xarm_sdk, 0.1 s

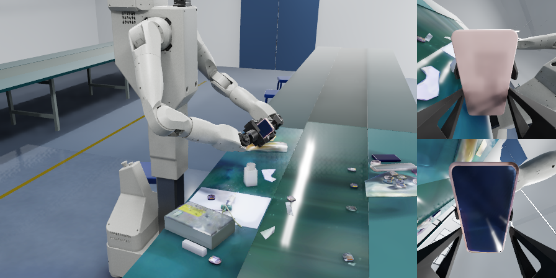R 494 69 200, 26 96 1, -69 18 70, 89. L 475 89 174, -26 -97 0, -69 18 70, 78. Base. Camera 896 -1893 875, -31 89 -34, 94 33 0
right.set_servo_cartesian([494.1, 69.4, 200.0, 89.0, 45.3, 164.1])
right.set_gripper_position(837)
left.set_servo_cartesian([474.7, 88.8, 173.8, 90.4, -45.8, -15.2])
left.set_gripper_position(738)
base.move(0.0, 0.0, 0.0)

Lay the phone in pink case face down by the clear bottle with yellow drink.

right.set_servo_cartesian([488.5, 62.2, 202.7, 88.4, 45.4, 164.2])
right.set_gripper_position(833)
left.set_servo_cartesian([474.2, 88.9, 174.4, 90.1, -45.8, -15.2])
left.set_gripper_position(563)
base.move(-0.2, -0.2, 0.0)
